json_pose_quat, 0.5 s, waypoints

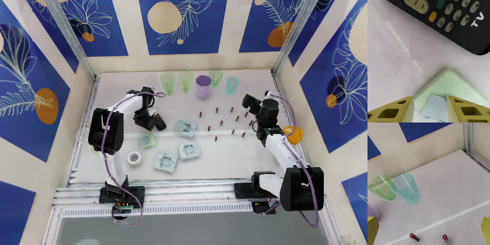R 367 -337 205, 93 -17 -34, -27 -92 -29, 93. L 327 212 55, -1 3 -100, -48 -88 -2, 29. Camera -203 24 971, 52 -1 -86, -3 -100 -1
{"right": {"position": [0.367, -0.337, 0.205], "rotation": [0.038, -0.793, 0.197, -0.575], "gripper": 0.093}, "left": {"position": [0.327, 0.212, 0.055], "rotation": [0.014, -0.969, 0.248, 0.009], "gripper": 0.029}}

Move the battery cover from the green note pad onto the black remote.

{"right": {"position": [0.367, -0.337, 0.206]}, "left": {"position": [0.289, 0.207, 0.056], "rotation": [0.004, -0.902, 0.431, 0.007], "gripper": 0.030}}
